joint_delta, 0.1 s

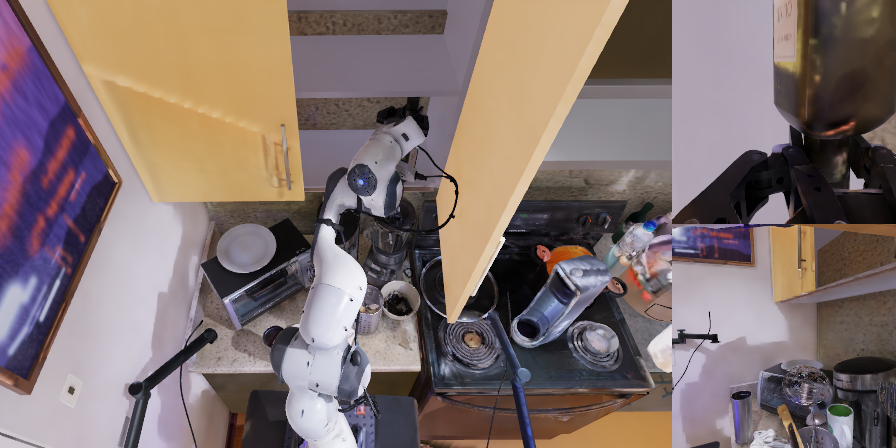R joints -65 -9 43 -86 -6 161 10, 654 -226 839, 89 -43 -15, 44 90 -1, 29. Camera -254 -26 1528, 61 0 -79, 0 -100 0

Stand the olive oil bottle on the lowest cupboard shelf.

R478578545573371493576471
